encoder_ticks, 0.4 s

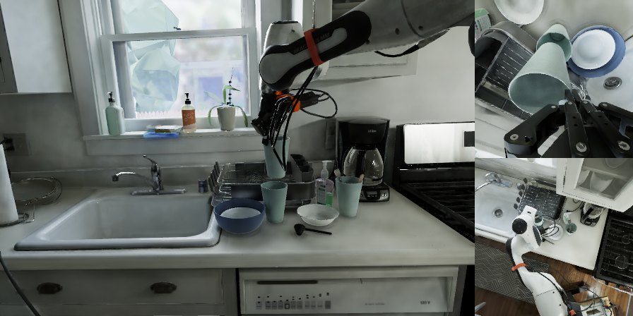R joints 32 36 -28 -72 7 126 1, 802 144 285, 39 -9 -92, -12 98 -14, 4. Camera 55 666 439, 85 -47 -22, -49 -87 -4
2410,2462,1735,1230,2131,3485,2058,4

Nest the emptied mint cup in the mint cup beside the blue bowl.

2394,2495,1744,1266,2149,3481,2061,0
